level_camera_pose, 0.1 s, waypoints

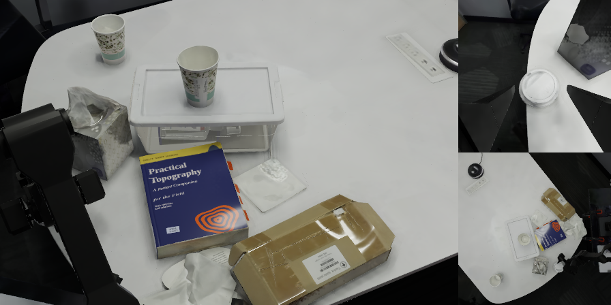R -356 870 679, -34 72 60, 87 -1 50, 86. Camera 922, 0 73 68, 100 0 0
R411718420466572560587499550086

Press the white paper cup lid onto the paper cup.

R410719420466572560587499550086
